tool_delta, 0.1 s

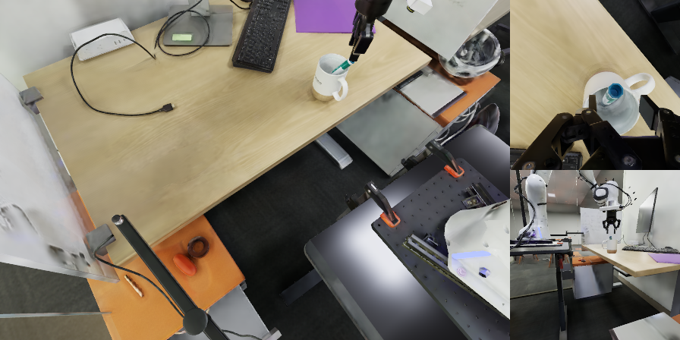R 267 509 613, 0 100 0, -14 1 -99, 53. Camera 676, 1 89 45, 100 -1 0

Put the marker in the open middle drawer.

R501499508499500502499
